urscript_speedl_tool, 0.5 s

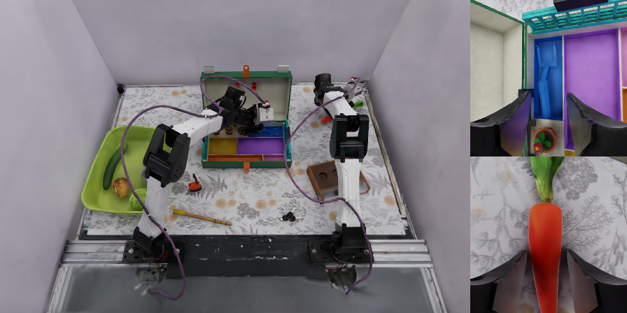R 418 951 784, 72 61 32, 39 3 -92, 46. L 73 868 659, 80 56 20, 0 34 -94, 43. Camera 972, -2 86 52, 100 3 0

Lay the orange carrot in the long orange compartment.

speedl(in_tool([0.001, 0.001, 0.003, 0.00, 0.00, 0.00]), a=5) # right
rq_move(253) # right
speedl(in_tool([0.000, 0.000, 0.000, 0.00, 0.00, 0.00]), a=5) # left
rq_move(138) # left
